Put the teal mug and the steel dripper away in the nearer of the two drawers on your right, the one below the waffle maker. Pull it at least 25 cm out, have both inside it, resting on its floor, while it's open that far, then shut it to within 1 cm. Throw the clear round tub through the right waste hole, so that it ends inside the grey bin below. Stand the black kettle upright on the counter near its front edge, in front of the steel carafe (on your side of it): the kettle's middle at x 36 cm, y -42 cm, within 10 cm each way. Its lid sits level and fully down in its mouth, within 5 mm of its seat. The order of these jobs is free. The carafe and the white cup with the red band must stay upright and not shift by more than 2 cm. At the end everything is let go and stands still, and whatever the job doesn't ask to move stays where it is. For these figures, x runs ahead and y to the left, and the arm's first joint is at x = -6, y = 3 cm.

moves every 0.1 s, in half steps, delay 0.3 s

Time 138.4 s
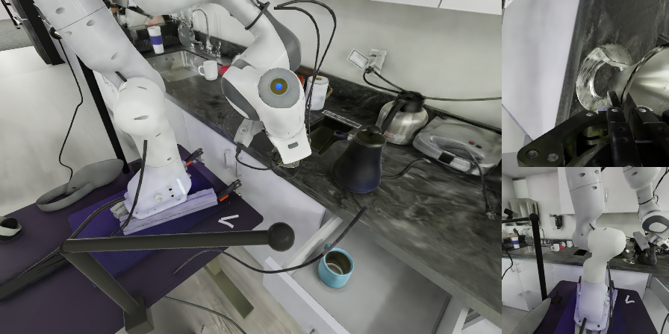C542 R530611393519580557547442567008e424490382

R517492441501540494492
R520494435501546494492
R524498424499552496492
R523500418498556497492
R523504415496556498492
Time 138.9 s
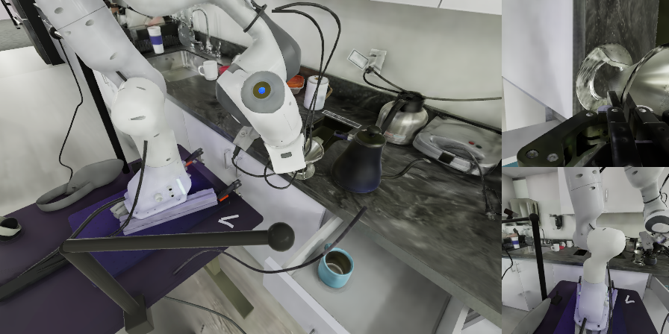C542 R535610380533581549561442555008e424490382

R525508414494556499492
R526514413493556500492
R527520410492556503492
R532526411493556505492
R540528411492556506492
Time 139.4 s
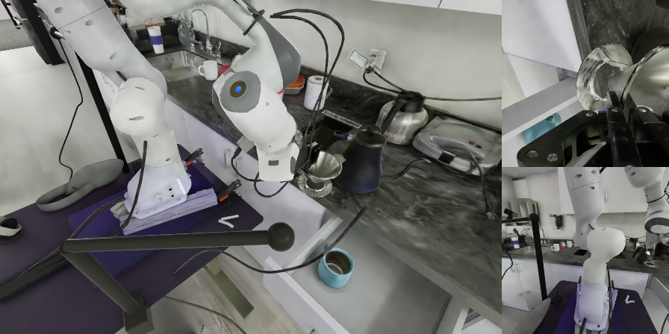C542 R541610364549581533574442533008e424490382

R535524436493540505492
R539530433492538506492
R544532427492540506492
R537530432493536505492
R539534431493534505492
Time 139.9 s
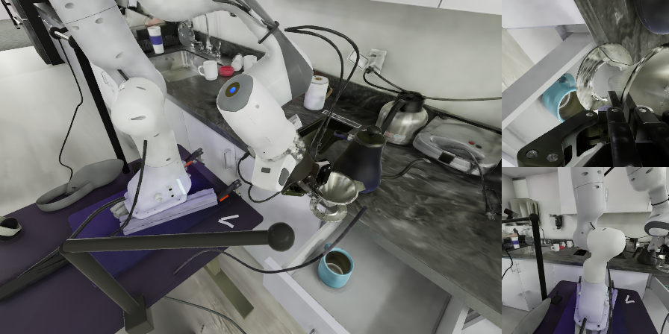C542 R546613350555582513582444510008e433490384

R541536429493532505492
R546540426492530506492
R549544424491528504492
R555552422491526504492
R558558420491524504492
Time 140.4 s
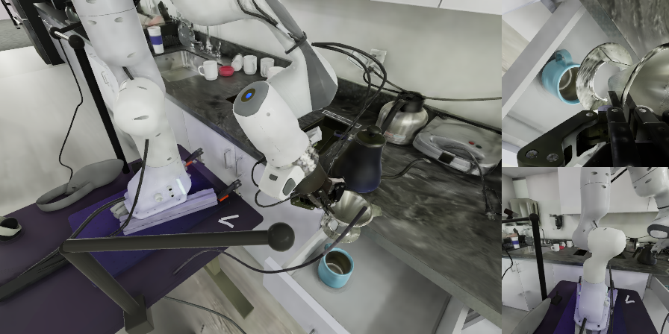C542 R552617339555584500583445492008e448491387

R561564417491524504492
R549556431491518504492
R551560434492514503492
R555562436496512501492
R561566434497512500492e598570487
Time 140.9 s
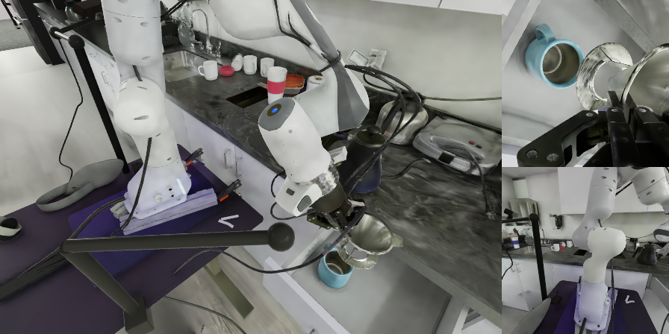C542 R561624328553584489582446479008e467497391

R551558444499510498492
R553564447499508498492
R556568448500508497492
R562572446500508497492
R552562456500506497492
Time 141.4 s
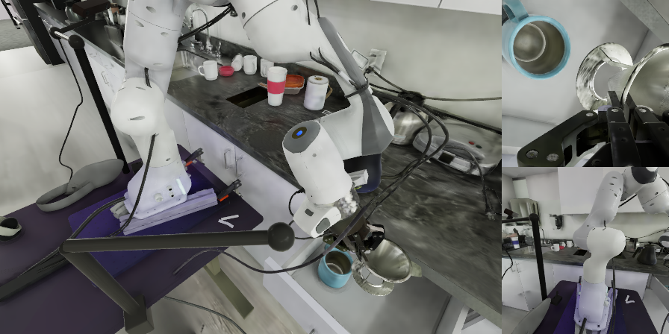C542 R570632318551584482580446474008e482506391

R552570456500506497492
R554578459502506496492
R558582457502506496492
R548572464502506496492
R537574469502504496492
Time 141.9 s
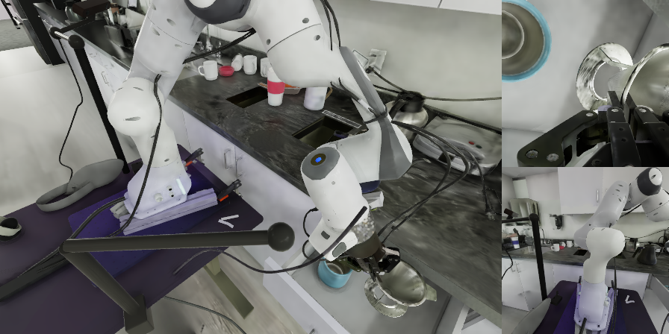C542 R578642311551584481579446472008e493517389

R528570478502504496492
R523564481
R517550486
R514544488
R509538491
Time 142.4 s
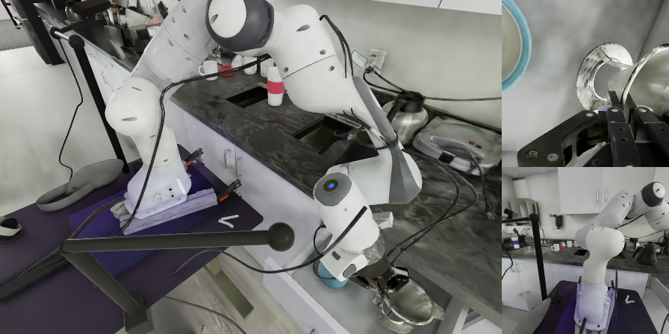C542 R584653306551584480578446470008e501528387

R505534494
R504526495
R504524495
R502526496
R502528496
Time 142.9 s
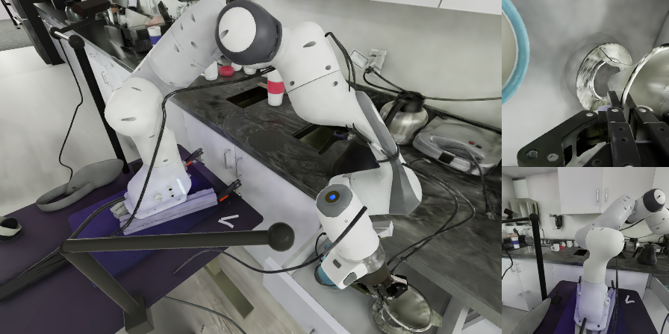C542 R586659305550584479578446469008e505534386

R500530497
R499526496
R501520494
R502514496
R502512496
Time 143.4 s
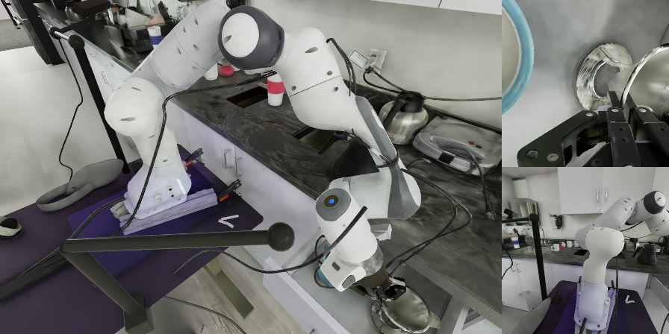C542 R586662305551584479578445469008e506536386

R500510497
R500510497
R498510497
R499506496
hold
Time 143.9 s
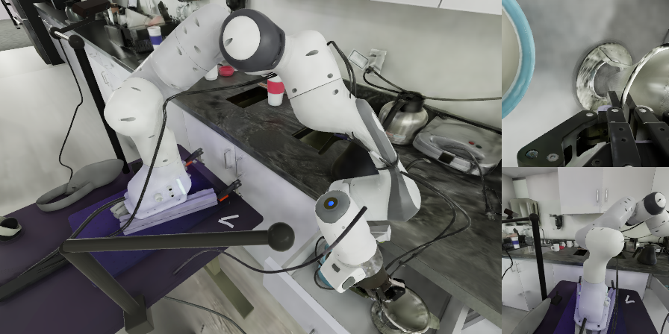C542 R586663305551584480578445469008e506537385

R500504503
R499504506
R499504506
R498504504
R498504504
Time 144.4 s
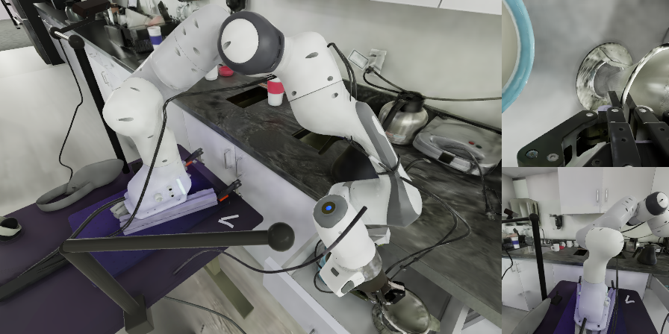C542 R587664304552583480577444470008e506537383

R498504504
R498504504
R498504504
R498504504
R498504504
R497504502
R497504502
R497504502
R497504502
R496502501500500500515
R494502502500500500515
R488490504500500500525
R481474504498500501517
R464436508495502503509
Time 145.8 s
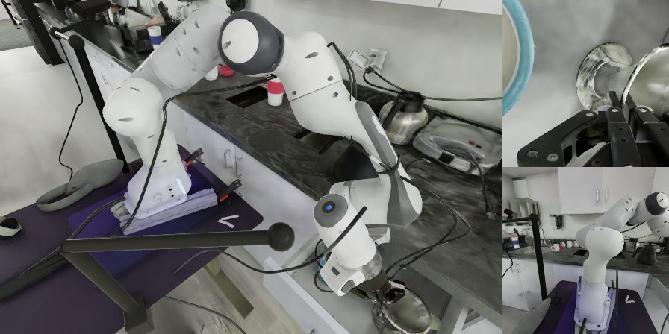C542 R587664305552583480577444470012e506537384

R446402514493502507500
R441396517489504513500
R443402520489504515500
R446424521492506516495
R449442519492508516495
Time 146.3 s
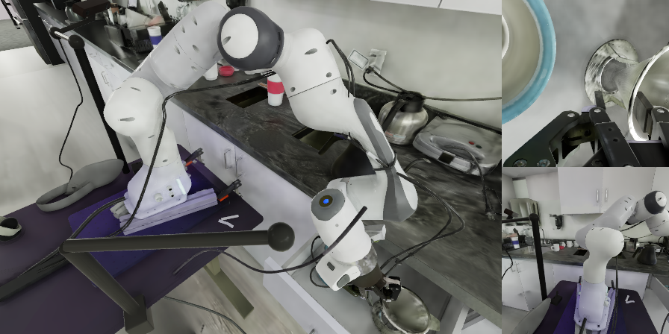C542 R583662306549584477579446471033e505535386

R449452514493508517489
R449454511491508519493
R439450514494508519485
R429444518496506518490
R419444521499508516485
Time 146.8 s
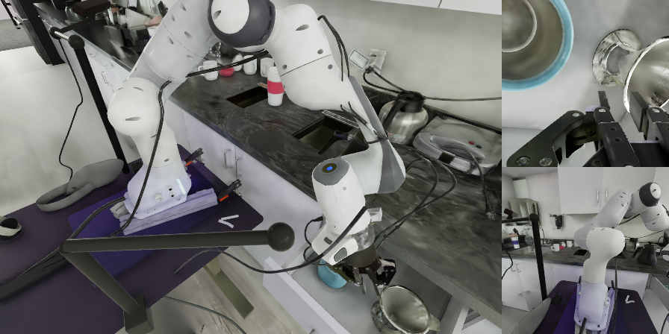C542 R576653309539587470584453473024e500526392

R411446524503510515494
R407454524506512515492
R405460525508512514500
R402468528507516517495
R400472529506518518500
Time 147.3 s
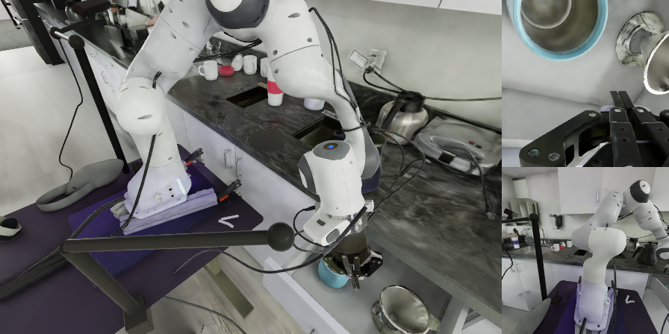C542 R565648310527589464588462472004e497522402

R395476528505520521500
R391480526502524523500
R387484521500526524500
R415486511499520520500e479502557
R414490507496522522500
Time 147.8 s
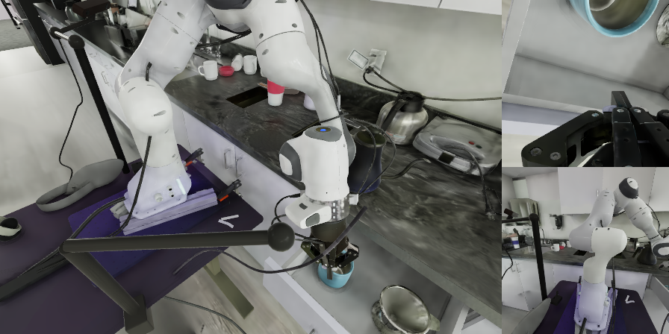C542 R549644314513592463589473464000e492519414

R407492504497524524500
R397490504496528525500
R391494501495530528500
R391498501494530529500
R390502500494530529500
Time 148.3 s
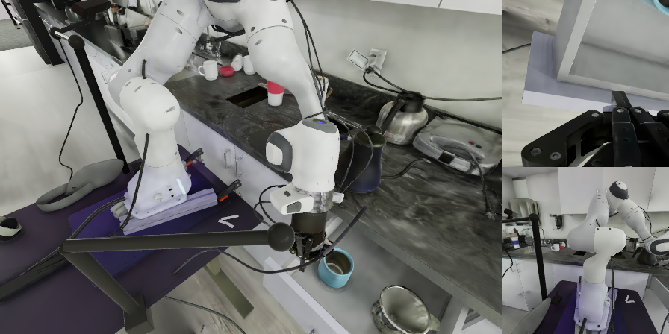C542 R533643317497593463587485454000e489520425

R408522487493524522500
R425540474494518516500
R453554475499512508500
R474564477501510502500
R509548496504508495500
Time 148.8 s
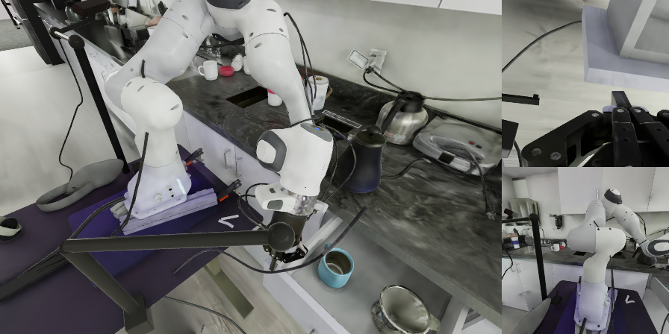C542 R516646318477590463581497442000e490527433

R538528515507506490500
R559510532511504485500e492468471
R568504545514504482500e484456474
R577504561519506479500
R588504572526506474500
